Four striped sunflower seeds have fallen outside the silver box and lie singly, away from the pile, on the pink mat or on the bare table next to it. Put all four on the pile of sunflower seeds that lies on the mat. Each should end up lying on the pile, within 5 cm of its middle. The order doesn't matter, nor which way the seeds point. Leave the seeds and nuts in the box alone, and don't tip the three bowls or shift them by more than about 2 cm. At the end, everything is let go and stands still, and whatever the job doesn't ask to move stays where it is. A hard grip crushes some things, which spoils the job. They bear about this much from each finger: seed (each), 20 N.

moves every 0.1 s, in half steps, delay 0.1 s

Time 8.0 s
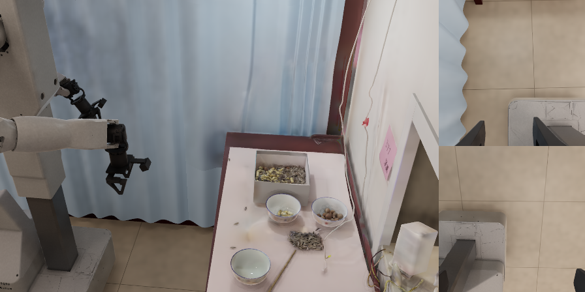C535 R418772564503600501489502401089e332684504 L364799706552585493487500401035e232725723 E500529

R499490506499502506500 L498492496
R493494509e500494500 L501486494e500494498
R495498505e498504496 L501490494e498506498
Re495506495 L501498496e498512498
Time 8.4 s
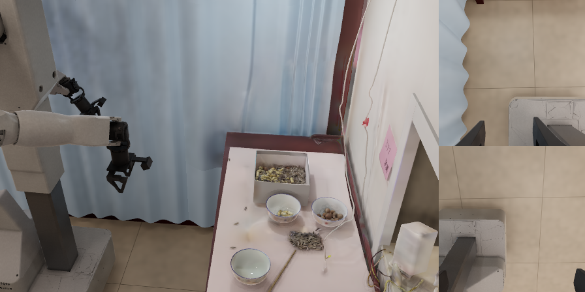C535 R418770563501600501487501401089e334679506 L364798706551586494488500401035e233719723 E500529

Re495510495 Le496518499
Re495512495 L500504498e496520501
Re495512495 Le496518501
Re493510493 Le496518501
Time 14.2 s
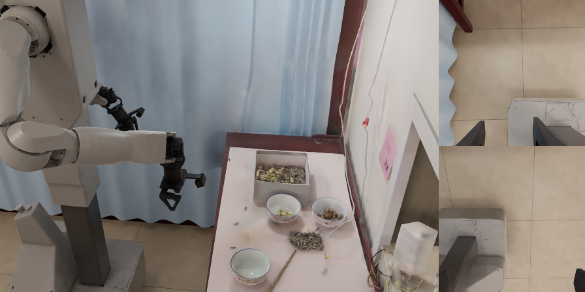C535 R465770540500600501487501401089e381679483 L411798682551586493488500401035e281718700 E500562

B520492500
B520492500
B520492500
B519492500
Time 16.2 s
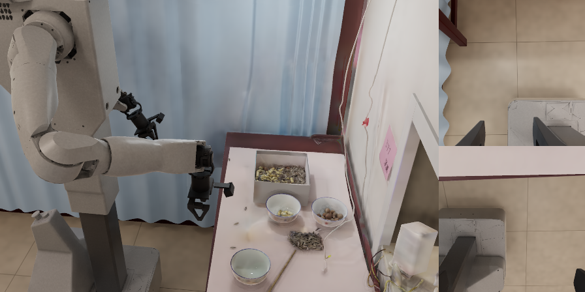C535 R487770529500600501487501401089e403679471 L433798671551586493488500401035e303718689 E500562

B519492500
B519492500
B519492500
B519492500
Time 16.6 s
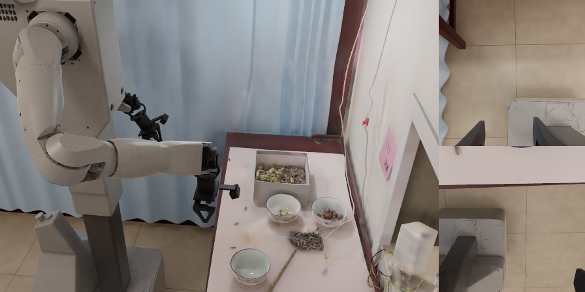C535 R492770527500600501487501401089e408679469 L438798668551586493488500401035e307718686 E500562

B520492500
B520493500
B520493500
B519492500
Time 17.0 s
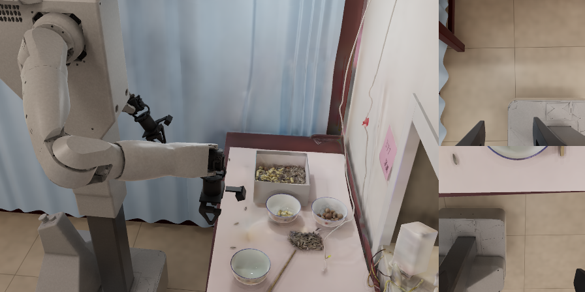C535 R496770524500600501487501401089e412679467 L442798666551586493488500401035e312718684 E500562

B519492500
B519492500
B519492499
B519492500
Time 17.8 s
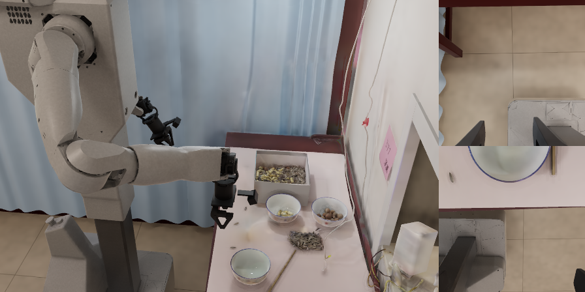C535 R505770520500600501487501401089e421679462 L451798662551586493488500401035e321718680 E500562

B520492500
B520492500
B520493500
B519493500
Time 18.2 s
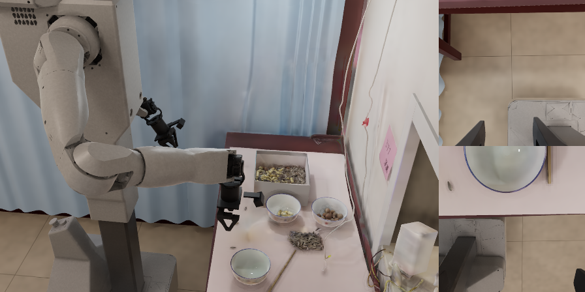C535 R510770518500600501487501401089e426679460 L456798659551586493488500401035e325718677 E500562

B519493500
B519492500
B519492500
B519492500
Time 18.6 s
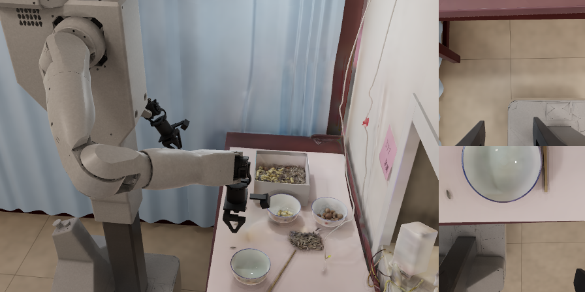C535 R514770516500600501487501401089e430679458 L460798657551586493488500401035e330718675 E500562

B519492500
B519492500
B519492500
B520492500
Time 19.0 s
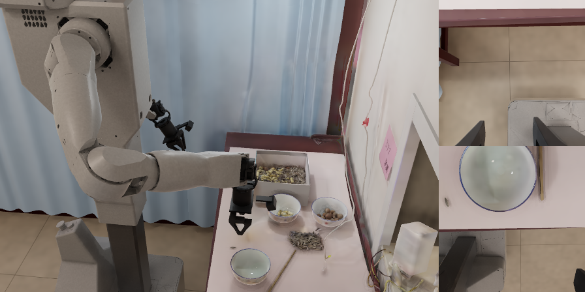C535 R519770513500600501487501401089e435679455 L465798655551586493488500401035e335718673 E500562

B520492500
B520492500
B519492500
B519492500
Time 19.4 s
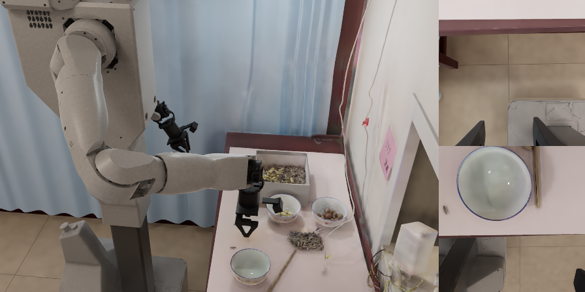C535 R523770511500600501487501401089e439679453 L469798653551586493488500401035e339718671 E500562

B519492500
B519492500
B519492500
B519492500
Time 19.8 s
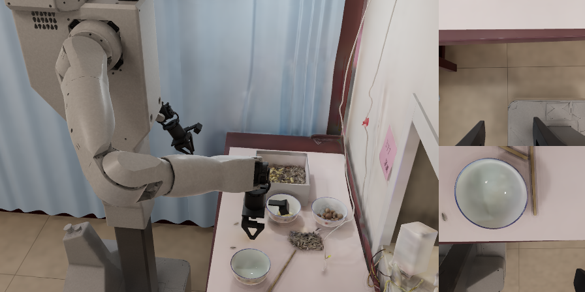C535 R528770509500600501487501401089e444679451 L474798650551586493488500401035e343718668 E500562

B519492500
B519493500
B519493500
B520493500
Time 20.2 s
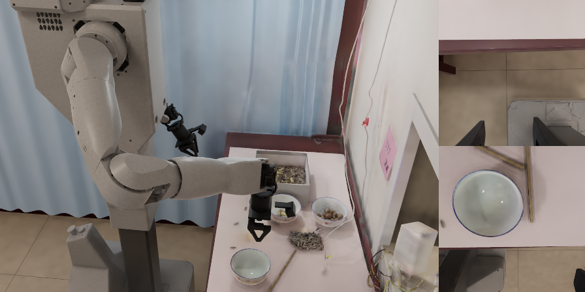C535 R533770506500600501487501401089e449679448 L479798648551586493488500401035e348718666 E500562

B520492500
B520492500
B519492500
B519492500
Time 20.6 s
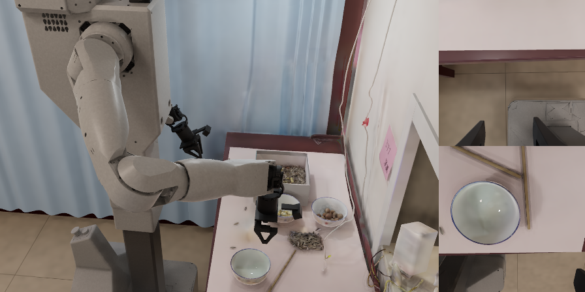C535 R537770504500600501487501401089e453679446 L483798646551586493488500401035e352718664 E500562

B519492500
B519492500
B519492500
B519492500
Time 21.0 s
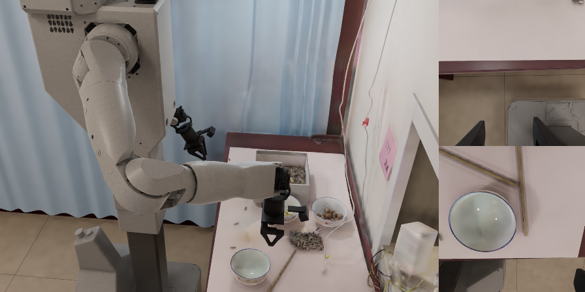C535 R541770502500600501487501401089e457679444 L487798643551586493488500401035e357718662 E500562

B519492500
B519492500
B520492500
B520492500
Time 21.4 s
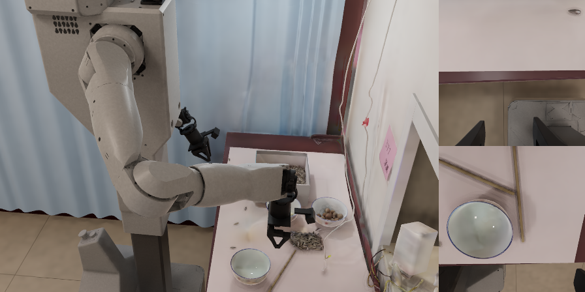C535 R546770499500600501487501401089e462679442 L492798641551586493488500401035e362718659 E500562

B520492500
B519492500
B519492500
B519492500
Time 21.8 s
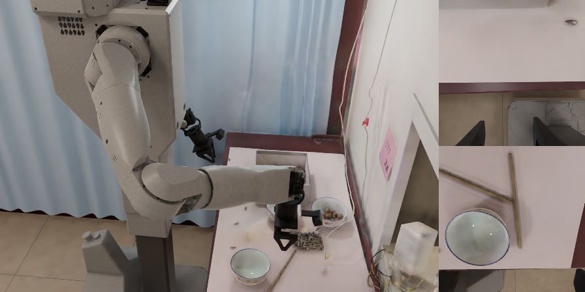C535 R550770497500600501487501401089e466679439 L496798639551586493488500401035e366718657 E500562

B519493500
B519493500
B519492500
B519492500
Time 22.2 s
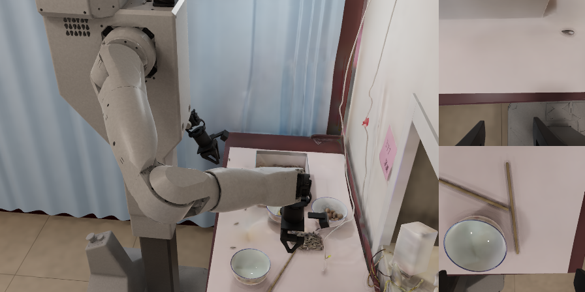C535 R555770495500600501487501401089e471679437 L501798637551586493488500401035e370718655 E500562

B519492500
B520492500
B515494500
B510496499
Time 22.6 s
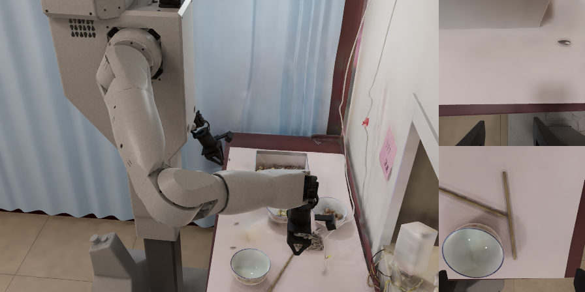C535 R559770493500600501487501401089e475679435 L505798634551586493488500401035e375718653 E500562

B506497500
hold
hold
hold
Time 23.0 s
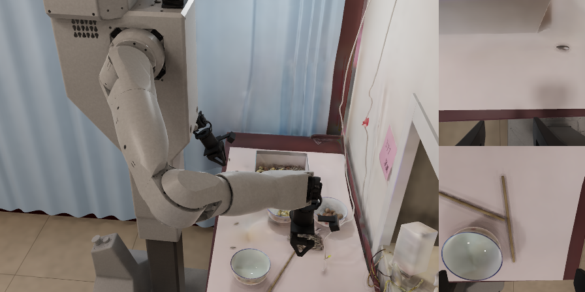C535 R561770492500600501487501401089e477679434 L507798634551586493488500401035e378719654 E500562

hold
L500504514509514507500
L502512528518526512500
L510518547522536511500
L515522559522536511500
L512526561520538514500e567494635
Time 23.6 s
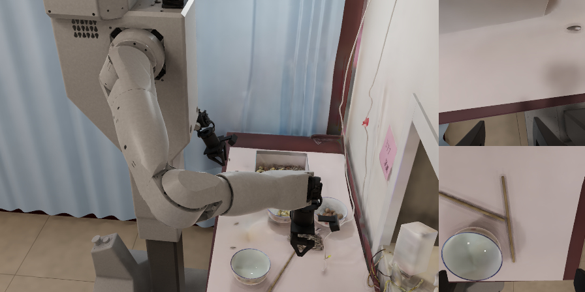C535 R561770492500600501487501401089e477679434 L507801639544589494472508404035e382720665 E500562

L512528567520538514500e576486640
L511532569520542516500e585476647
L512534577520544516500e597468649
L513536585520548518500e610458653
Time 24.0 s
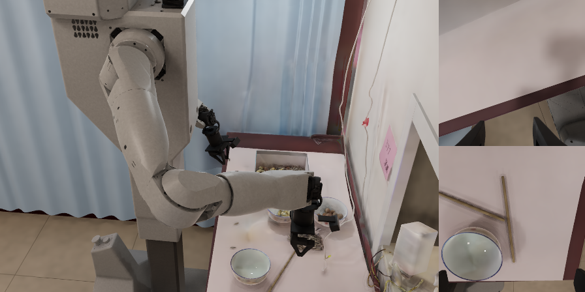C535 R561770492500600501487501401089e477679434 L508806647536593494453513413035e393718685 E500562

L513538591523552519500e622450654
L516540597523554519500e634442652
L517542601523558521500e644434649
L520542608521560522500e653428642
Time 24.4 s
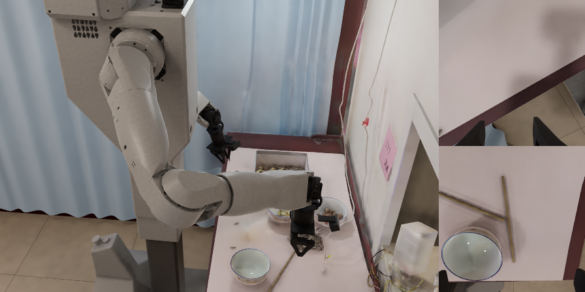C535 R561770492500600501487501401089e477679434 L509812656527596495435514425035e406714702 E500562

L520544614521564524500e660422633
L521544620521566524500e663420623
L524546626519566524500e661422609
L524542624519568524500e655426591
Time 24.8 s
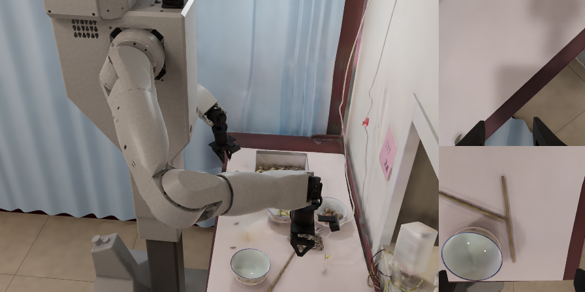C535 R561770492500600501487501401089e477679434 L509819665516599495416511446035e424706718 E500562

L523538620517566524500e640434573
L525522600514550518500e605450551
L529514583512544515500e587462535
L531508555507536509500
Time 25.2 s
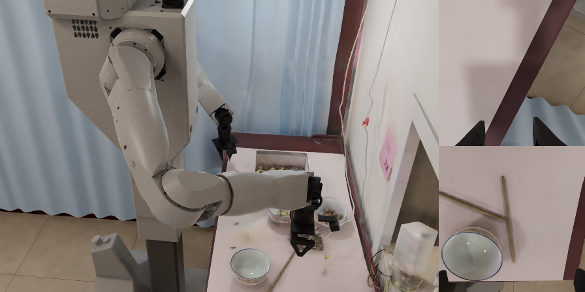C535 R561770492500600501487501401089e477679434 L509825679503600498404502473035e439700726 E500562

L523504521503522506500
L507506507501516506500
L505506511500514504500
L500508514500512504500
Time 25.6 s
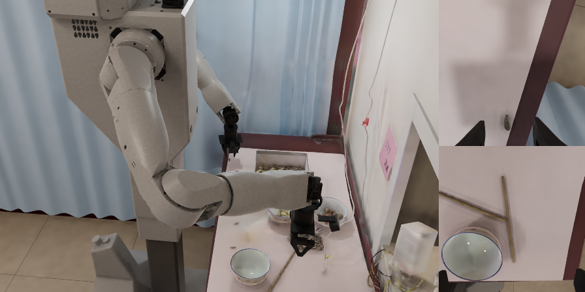C535 R561770492500600501487501401089e477679434 L513826683499600500401499490035e447698728 E500562

L504506514500506502500
L506504513500504502500
L505502509
L501504508
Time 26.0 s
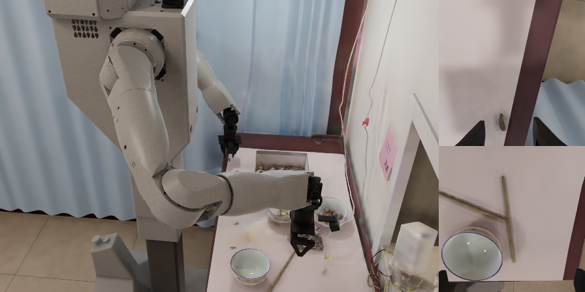C535 R561770492500600501487501401089e477679434 L512828686496600500400496494035e448698728 E500562

L499506508
L499504506
hold
hold
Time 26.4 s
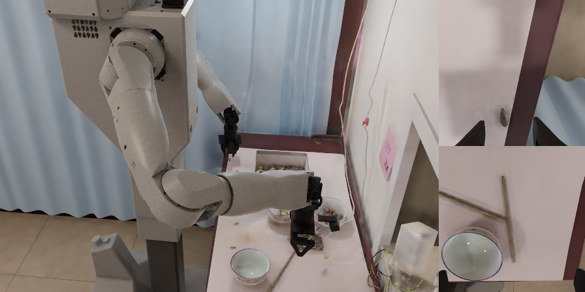C535 R561770492500600501487501401089e477679434 L512829688496600500400496494035e448699728 E500562

hold
L500502502
L500508504500496500500
L501510506500494500500
L501512506500492500500
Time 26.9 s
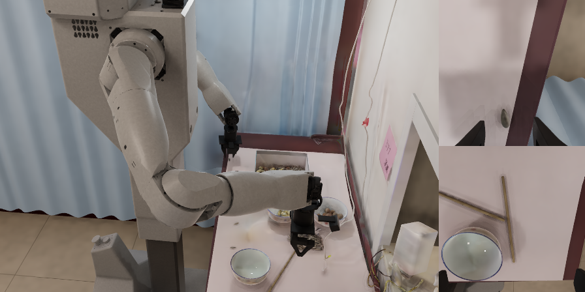C535 R561770492500600501487501401089e477679434 L512830688496600500400496494035e448699727 E500562

L501512506500492500500
L505508505500492500500
L505508505
L505508507
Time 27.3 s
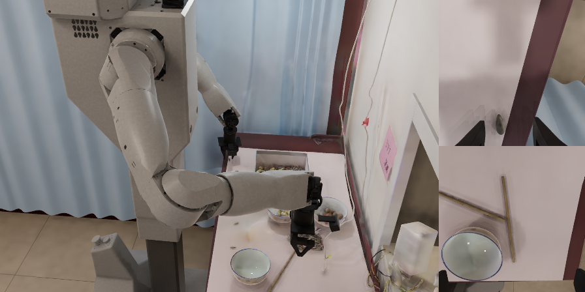C535 R561770492500600501487501401089e477679434 L512833689495600500401495489035e447701726 E500562

L503508508
L501506508
L503506506
L501506508
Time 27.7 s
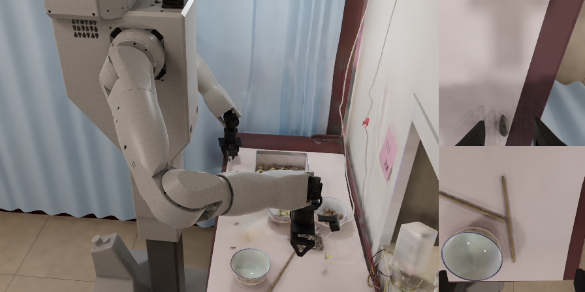C535 R561770492500600501487501401089e477679434 L512835691495600500401495488035e447702725 E500562

L501506508
L501506508
L499506506
L501506506
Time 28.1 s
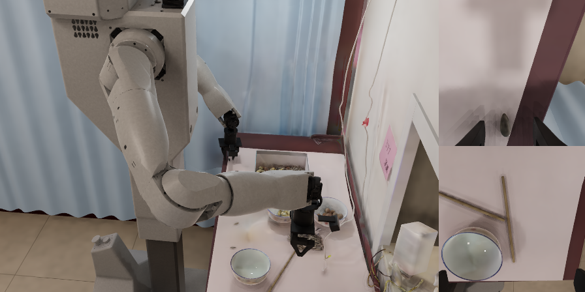C535 R561770492500600501487501401089e477679434 L512836692495600500401495488035e447703725 E500562

L501506506
L499506508
L499506508
L500500500
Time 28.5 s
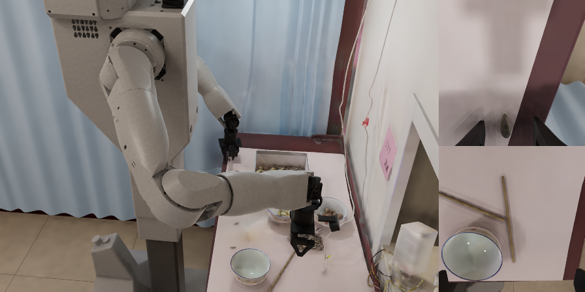C535 R561770492500600501487501401089e477679434 L512837693495600500401495488035e447704725 E500562

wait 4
L500498500
L500498500500500500493
L500498500500500500493
L498498500500500500486
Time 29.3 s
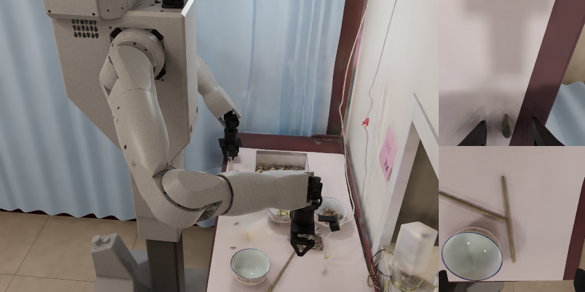C535 R561770492500600501487501401089e477679434 L513837693495600500401495488030e447704725 E500562

L498498500500500502486
L498498500500500502486
L500498500500500500493
hold
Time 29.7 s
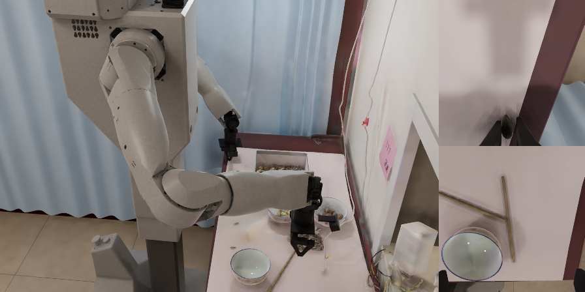C535 R561770492500600501487501401089e477679434 L512837693495600500401495488008e447704725 E500562

hold
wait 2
L500480500
L500462500
L511432489
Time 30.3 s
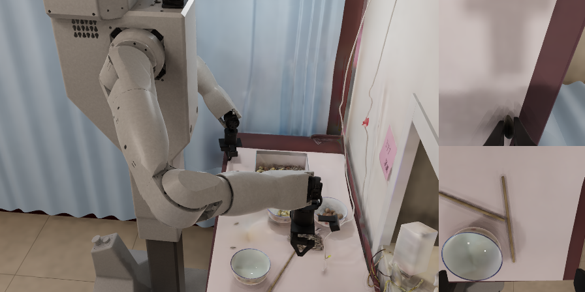C535 R561770492500600501487501401089e477679434 L513836692496600499401496488007e448703725 E500562

L512416484
L525418459
L533428439
L523460455
